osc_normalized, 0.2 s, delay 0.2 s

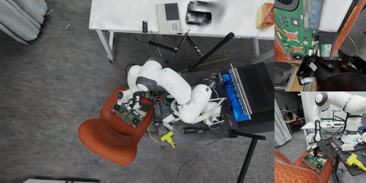R 354 -101 -213, -33 16 -93, -53 -85 4, 88. Camera 356 32 1213, -3 -18 -98, -99 14 0

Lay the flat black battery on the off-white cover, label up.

[-0.013, 0.007, -0.030, -0.005, -0.001, 0.003, -1.00]
